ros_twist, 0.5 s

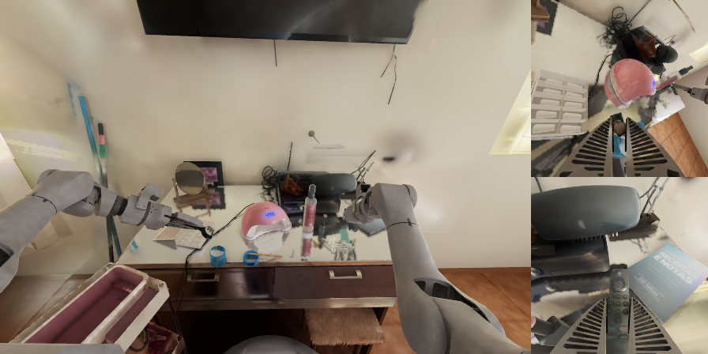R 489 -335 67, 69 -13 -71, -18 -98 0, 35. L 370 269 129, 39 -70 -60, -31 -72 63, 20. Base. Camera -237 25 626, 89 0 -45, 0 -100 0

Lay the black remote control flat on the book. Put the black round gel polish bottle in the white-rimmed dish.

right_twist: {linear: {x: 0.025, y: -0.048, z: -0.004}, angular: {x: -0.01, y: 0.01, z: -0.04}}
right_gripper: {position: 0.024}
left_twist: {linear: {x: -0.104, y: 0.087, z: 0.044}, angular: {x: -0.09, y: -0.09, z: 0.36}}
left_gripper: {position: 0.008}
cmd_vel: {linear: {x: 0.000, y: 0.000}, angular: {z: 0.000}}
